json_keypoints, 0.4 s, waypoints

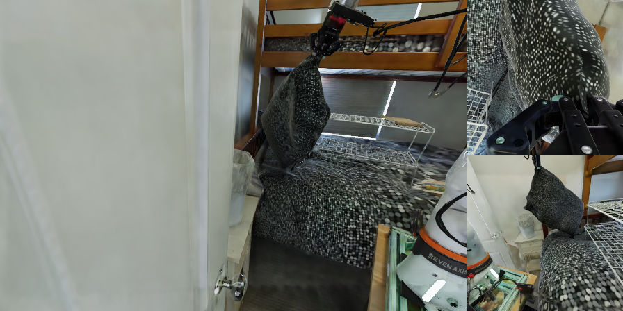R 493 -245 611, 31 2 -95, 75 62 25, 16. Camera 196 638 506, 59 -73 -35, -77 -64 4
{"arm": {"points": [456.1, -246.7, 724.7, 479.8, -255.9, 606.1, 506.5, -233.7, 615.2]}}

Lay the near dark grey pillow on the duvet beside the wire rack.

{"arm": {"points": [326.0, -373.2, 705.8, 335.7, -342.4, 589.8, 345.0, -326.1, 596.6]}}
